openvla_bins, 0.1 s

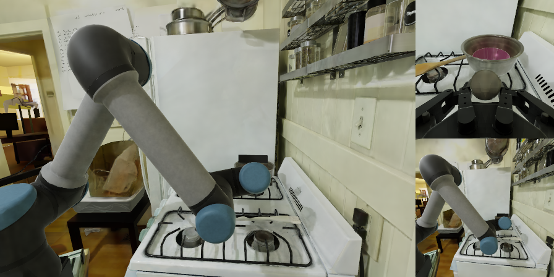R 164 165 771, 16 24 96, 99 0 -17, 40. Camera 429, -4 -98 -21

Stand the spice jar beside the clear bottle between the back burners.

127 129 128 129 128 128 1
